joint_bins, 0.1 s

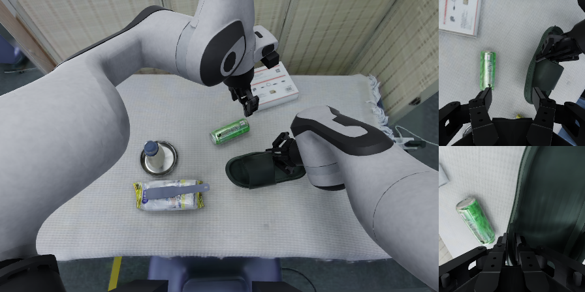R joints 2 5 -4 -144 67 143 -30, 487 -195 127, 24 54 -81, -92 -15 -37, 9. L joints 0 20 -31 -93 0 113 -16, 562 -87 307, -7 -18 -98, -86 -49 15, 55. Camera 213 -28 869, 37 0 -93, 1 -100 1

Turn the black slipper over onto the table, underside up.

127 126 128 127 137 124 108 0 125 132 129 132 128 128 120 165
